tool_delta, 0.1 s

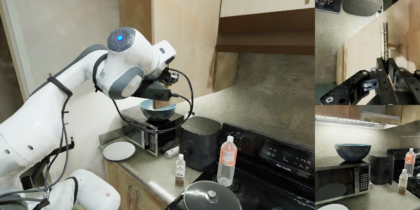R 43 151 699, 37 47 80, -91 1 42, 13. Camera 858, 0 33 94, 100 0 0

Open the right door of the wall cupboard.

R503494499494501498514
